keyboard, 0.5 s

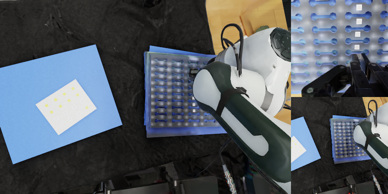R 354 647 120, 3 100 1, -100 3 0, 6. Camera 720, 26 96 8, 97 -26 0

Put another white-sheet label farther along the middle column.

> f11 x6
